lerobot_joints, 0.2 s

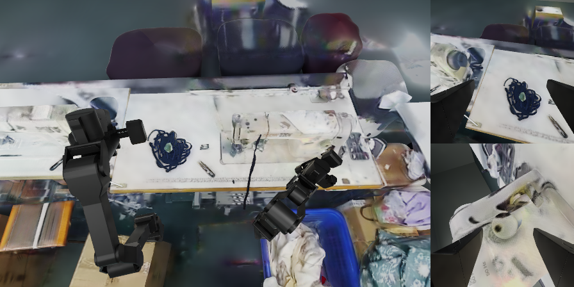R joints -47 81 18 45 -5 107, 264 -469 117, 71 -63 -31, 0 44 -90, 61. L joints 10 61 98 -73 0 -1, 244 254 405, 79 15 -59, 19 -98 0, 86. Camera -118 -40 973, 47 1 -88, -2 -100 -2
{"right_j1.pos": -47.0, "right_j2.pos": 81.2, "right_j3.pos": 17.6, "right_j4.pos": 45.2, "right_j5.pos": -5.1, "right_j6.pos": 107.4, "right_grip.pos": 71, "left_j1.pos": 10.4, "left_j2.pos": 61.3, "left_j3.pos": 97.6, "left_j4.pos": -72.5, "left_j5.pos": -0.4, "left_j6.pos": -0.7, "left_grip.pos": 100}

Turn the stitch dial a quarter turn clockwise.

{"right_j1.pos": -45.6, "right_j2.pos": 86.5, "right_j3.pos": 17.3, "right_j4.pos": 53.4, "right_j5.pos": -3.0, "right_j6.pos": 105.3, "right_grip.pos": 71, "left_j1.pos": 10.4, "left_j2.pos": 61.3, "left_j3.pos": 97.6, "left_j4.pos": -72.5, "left_j5.pos": -0.4, "left_j6.pos": -0.7, "left_grip.pos": 100}
